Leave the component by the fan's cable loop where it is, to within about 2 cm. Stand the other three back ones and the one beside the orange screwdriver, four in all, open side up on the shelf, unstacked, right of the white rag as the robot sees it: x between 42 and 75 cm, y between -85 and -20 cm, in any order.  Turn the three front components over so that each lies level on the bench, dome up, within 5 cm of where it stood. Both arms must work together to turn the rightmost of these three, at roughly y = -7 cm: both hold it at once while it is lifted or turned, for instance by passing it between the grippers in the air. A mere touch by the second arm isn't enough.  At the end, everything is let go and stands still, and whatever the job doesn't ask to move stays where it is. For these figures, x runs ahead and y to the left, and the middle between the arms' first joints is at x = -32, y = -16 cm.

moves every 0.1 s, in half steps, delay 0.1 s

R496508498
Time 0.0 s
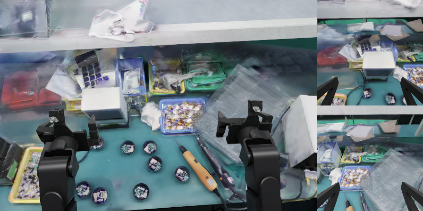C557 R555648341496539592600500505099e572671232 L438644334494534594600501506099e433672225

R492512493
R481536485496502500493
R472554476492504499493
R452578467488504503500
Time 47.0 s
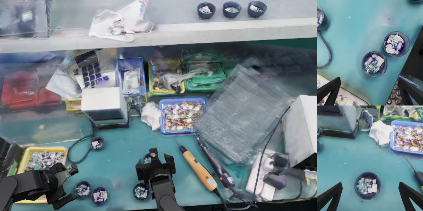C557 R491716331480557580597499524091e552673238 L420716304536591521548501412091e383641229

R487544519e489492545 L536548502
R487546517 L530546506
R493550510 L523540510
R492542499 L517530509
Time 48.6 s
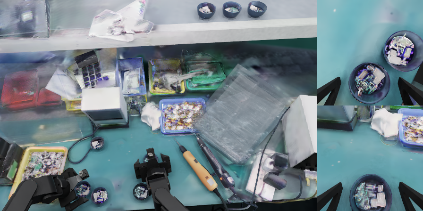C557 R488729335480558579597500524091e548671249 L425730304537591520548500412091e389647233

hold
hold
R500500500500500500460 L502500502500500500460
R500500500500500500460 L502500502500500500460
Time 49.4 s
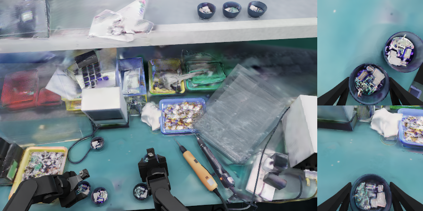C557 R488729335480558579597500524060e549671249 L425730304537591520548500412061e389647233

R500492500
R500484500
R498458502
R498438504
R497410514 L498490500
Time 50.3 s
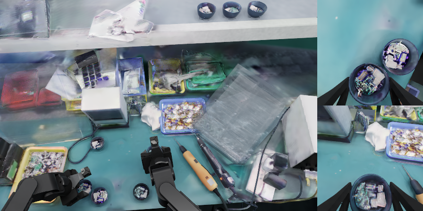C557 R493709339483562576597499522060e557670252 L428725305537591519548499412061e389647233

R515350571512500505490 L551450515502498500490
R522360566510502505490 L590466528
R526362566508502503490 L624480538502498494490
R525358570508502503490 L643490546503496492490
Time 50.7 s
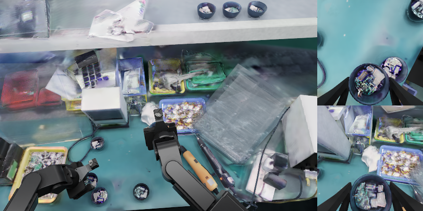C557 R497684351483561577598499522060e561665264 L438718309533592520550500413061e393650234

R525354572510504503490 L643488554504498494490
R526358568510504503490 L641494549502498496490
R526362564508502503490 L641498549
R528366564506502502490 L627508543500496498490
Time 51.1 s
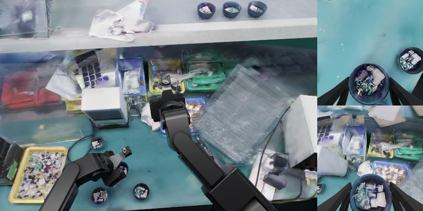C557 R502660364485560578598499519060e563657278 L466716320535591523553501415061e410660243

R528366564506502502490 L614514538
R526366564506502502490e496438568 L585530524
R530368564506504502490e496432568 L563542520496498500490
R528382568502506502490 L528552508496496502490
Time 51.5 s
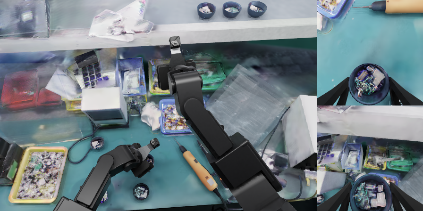C557 R508634376486559580598499518060e564645292 L487719328536590525554501416061e426664253

R519392571 L512556499
R522414586 L498548494
R524432596 L496536496
R519466601 L498518500
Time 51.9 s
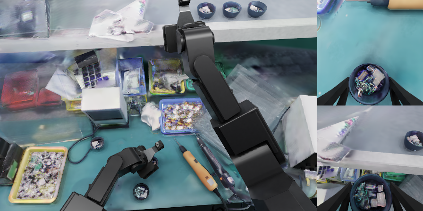C557 R512614391486557581598499518060e563630305 L490727329535590524555501417061e430664256

R513484605 L502510498
R507508599494504502490 L502506500
R496516592494502502490 L502504500
R491528574494502502490
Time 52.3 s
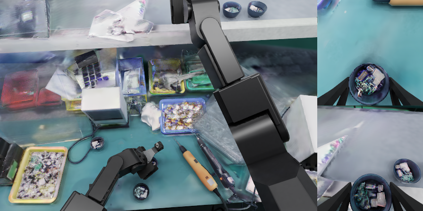C557 R517609411488555582599499516060e561616312 L489729328535591524555500417061e430664256

R494534560492502501490
R489538539492500501490
R490534527494502500490
R485524515
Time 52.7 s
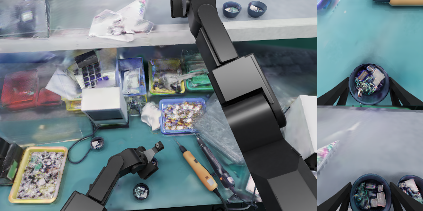C557 R518614422489557582599499514060e556607315 L490729329535591524555500417061e430663256

R484516507
R482506503
R482502501
R482502499
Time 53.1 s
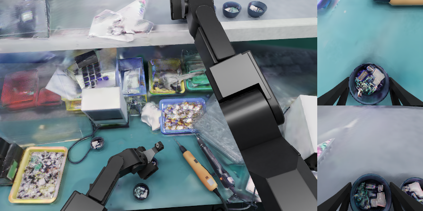C557 R518617424490557581599498514060e555605316 L490729329535591524555500417061e430663256

R482502497
R482502497
R482500497
R484502497
R488500499
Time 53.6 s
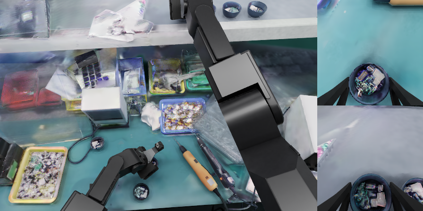C557 R517617424489557581599499514060e554605316 L490729329535591524555500417061e430664256

hold
hold
hold
hold
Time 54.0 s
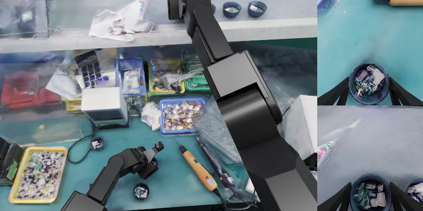C557 R516617424489558581599499515060e553605316 L490729329535591524555500417061e430664256

R500500500500498500521 L500500500500500500518
R500500500500498500521 L500500500500500500518
R504500500500500500515 L500500498500500500514
R504500500
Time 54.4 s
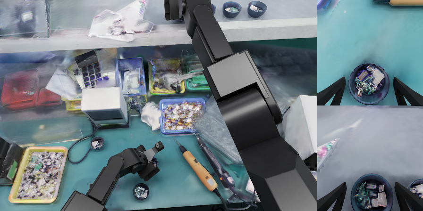C557 R515618424487558581599499516078e553605316 L490729329535591524555500417076e430664256

hold
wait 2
R504494498 L500492498
R504490496 L500486498
R501482490 L498462502
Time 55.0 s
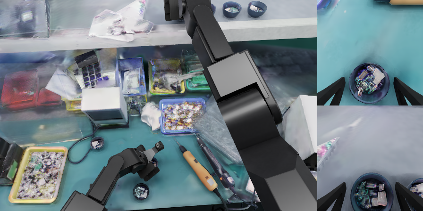C557 R515618424488559580599499516079e554605316 L490729329534591524555501417077e430664256

R499472484 L494446500
R502470466 L472432492507500488500
R511478453 L443428482511500483500
R515484431 L398440471515496483500
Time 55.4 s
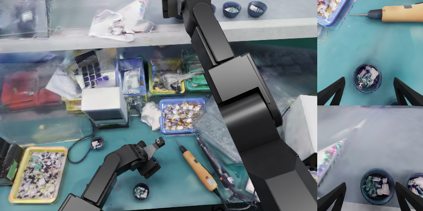C557 R514613419486560579599501516079e555609315 L490717328540588525554499416077e426664253

R508482414506500498500 L388444465518496477500
R495494397508496499500 L375450458520498473500
R489506389508492499500 L367454455522498473500
R481526391508488499513 L359458453520498475500
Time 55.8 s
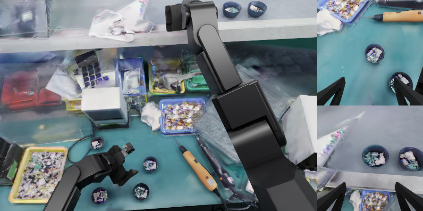C557 R515613401487560579599501516079e561622309 L469706321556575536554500416077e408660237

R475538398506486498513 L363458451520498473500
R458556403504480498508 L365458455518496473500
R450566405504476498500 L363462453518496475500
R444584406500474498500 L359466453516496475500
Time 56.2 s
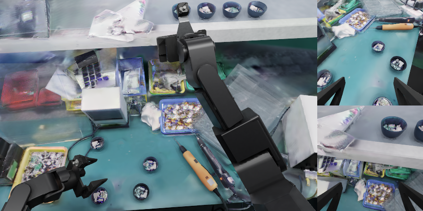C557 R509623382479559578597501526091e565637299 L446695312572552546554501416077e390648222

R440590410500474496500 L353472450514496475500
R436592412498472496500 L372480461511496481500
R434594409498472498500e510548445 L394484469507494486500
R438592412498474498500 L431490477505496490500
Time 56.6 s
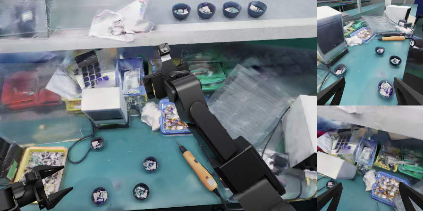C557 R496640366466559573590500543091e566649288 L422688304580530551554501416077e380637215

R442594412498474496500 L449498483500496496500
R440594412496472498500 L472500492
R438596408496472496500 L482502493
R440598408496474496500 L488502495
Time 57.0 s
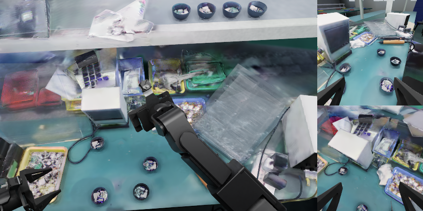C557 R483658349453560565581499559091e566657278 L416686302581525553555500416077e378634214

R440602408496472496500 L488500495
R440604412496474496500 L488500495
R444606414494476494500 L488500495
R442608412494474494500 L490500497
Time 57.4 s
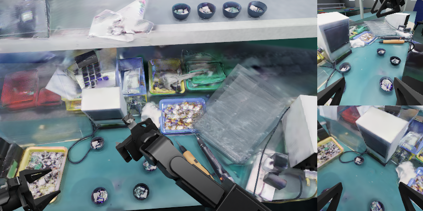C557 R471675333442560555568499573091e565662270 L415687301581525553555500417077e377634214

R436606410494474494500 L496500500
R432606407494474494500e464520466
R430606405494472496500e460518469
R440602412492476495500
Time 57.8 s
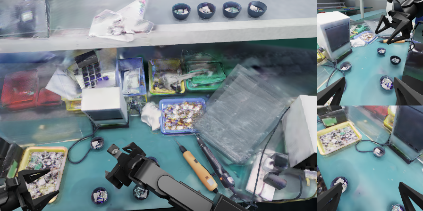C557 R458693317434562543553498585091e561665265 L415686301581526553555500417077e377633214

R449598420494478494500
R458578435496482496500
R466566442496484494500
R477546458496490496500
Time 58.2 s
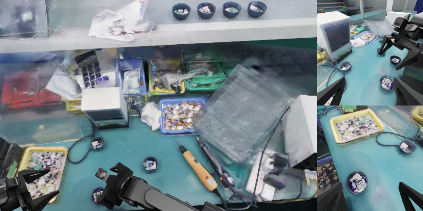C557 R448709304429563532541500591091e555666263 L415687301581526553555500417077e377633214

R484532469498494498500
R491518479
R495512482
R495506486
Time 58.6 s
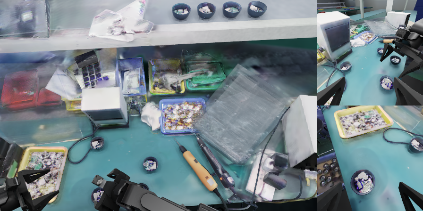C557 R446713301429564529538500593091e553667263 L415686301581526553555500417077e377633214

R495506486
R495504488
R498502494
hold
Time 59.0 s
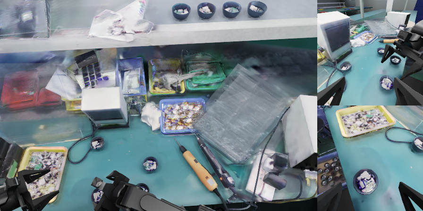C557 R446714299429565528537500593091e552667262 L415687301581526553555500417077e377633214

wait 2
R496504500
R494508500
R488520499
R484530499
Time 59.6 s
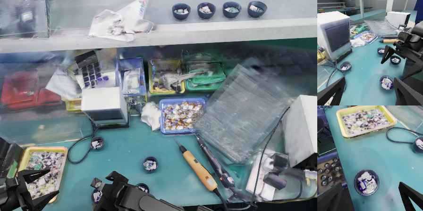C557 R445715299429564528537500593091e551667262 L415687301581526553555500417077e377633214

R480542501
R480546505
R486548507
R489546509
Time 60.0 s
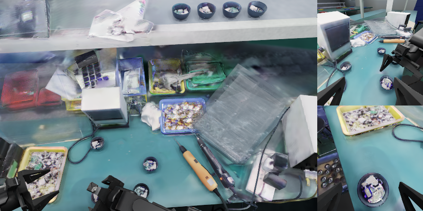C557 R440722297428564527537501593091e545667262 L415687301581526553555500417077e377633214

R497534516
R501524514e484488525
R503512516e494488524
R503506516
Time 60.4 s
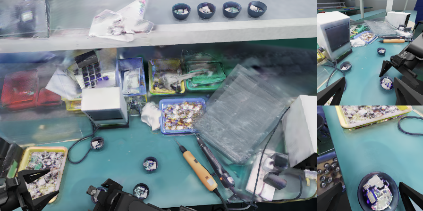C557 R438729296428565527536502593091e541666263 L415687301581526553555500417077e377633214

R503500516
R501496514
R499492514
R499492514
